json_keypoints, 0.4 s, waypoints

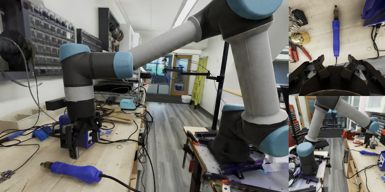R 579 214 124, -9 2 -100, -22 -98 0, 85. Camera 394 575 375, 4 -98 -20, -100 -5 6
{"arm": {"points": [589.2, 210.9, 243.9, 590.1, 264.7, 124.5, 567.1, 162.4, 124.3]}}

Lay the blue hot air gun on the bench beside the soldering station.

{"arm": {"points": [590.0, 210.9, 247.6, 591.7, 264.8, 128.2, 568.7, 162.4, 127.8]}}
